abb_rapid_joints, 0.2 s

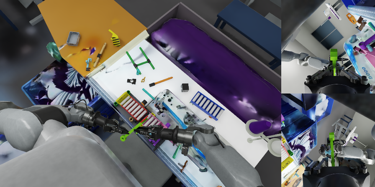R joints 23 53 -100 96 -86 12 51, 220 78 222, -54 78 -31, -64 -14 76, 23. L joints -77 43 165 -99 113 10 -66, 181 99 194, 38 -91 15, 63 14 -76, 8. Camera 137 -34 1086, 24 25 -94, 73 -69 0
T_ROB_R: MoveAbsJ [22.9,53.3,-99.9,96.2,-85.7,12.1,51.3], vmax, fine, tool0;
T_ROB_R: g_MoveTo 23.5;
T_ROB_L: MoveAbsJ [-76.8,43.3,165.1,-99.1,112.9,9.7,-65.8], vmax, fine, tool0;
T_ROB_L: g_MoveTo 7.7;

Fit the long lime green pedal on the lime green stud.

T_ROB_R: MoveAbsJ [22.6,53.9,-99.7,96.6,-85.4,11.9,50.5], vmax, fine, tool0;
T_ROB_R: g_MoveTo 24.0;
T_ROB_L: g_MoveTo 0.0;
